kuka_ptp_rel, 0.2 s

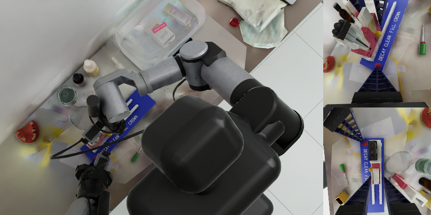R joints -61 -19 62 -84 -56 79 -113, 326 60 68, -1 26 -96, 100 8 1, 36. L joints -14 69 -66 -120 -12 28 56, 274 170 28, 51 -44 -74, -84 -45 -31, 0. Camera 55 67 1439, 14 -13 -98, -69 -72 0

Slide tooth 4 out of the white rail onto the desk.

R: PTP_REL {A1 0.35, A2 0.55, A3 0.42, A4 1.20, A5 0.43, A6 -0.88, A7 -0.46}
R: GRIP(36.9)
